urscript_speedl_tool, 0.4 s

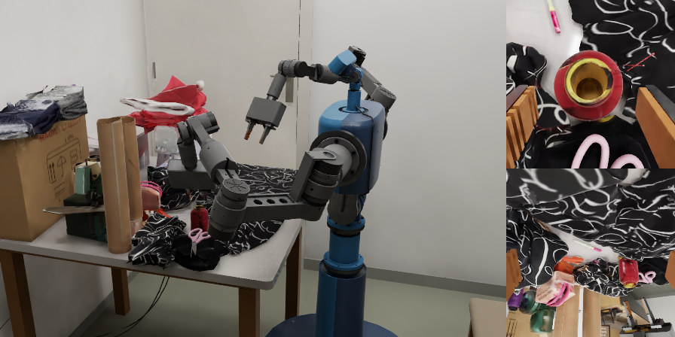R 5 590 1937, -39 82 -42, 72 -1 -69, 68. L -173 670 1579, 5 87 50, 99 0 -10, 44. Camera 812, 0 34 94, 100 0 0

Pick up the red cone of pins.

speedl(in_tool([0.000, 0.000, 0.000, 0.00, 0.00, 0.00]), a=5) # right
rq_move(0) # right
speedl(in_tool([-0.006, -0.005, 0.082, 0.01, 0.01, 0.00]), a=5) # left
rq_move(144) # left
